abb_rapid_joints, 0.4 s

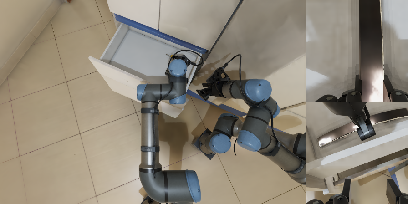R joints -75 -45 -112 -83 84 12, 309 -389 502, 50 2 -86, 1 -100 -2, 42. L joints -135 -129 -45 -81 83 23, 466 -393 372, 10 -27 -96, -94 -34 0, 23. Camera 293 -14 1269, 18 -19 -97, -71 -70 0
T_ROB_R: MoveAbsJ [-75.3,-45.0,-112.3,-82.9,84.1,12.0], vmax, fine, tool0;
T_ROB_R: g_MoveTo 42.1;
T_ROB_L: MoveAbsJ [-134.8,-129.1,-45.0,-80.6,82.9,23.2], vmax, fine, tool0;
T_ROB_L: g_MoveTo 22.6;

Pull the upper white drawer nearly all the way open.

T_ROB_R: g_MoveTo 41.6;
T_ROB_L: MoveAbsJ [-134.8,-129.0,-45.1,-80.5,82.9,23.2], vmax, fine, tool0;
T_ROB_L: g_MoveTo 35.8;
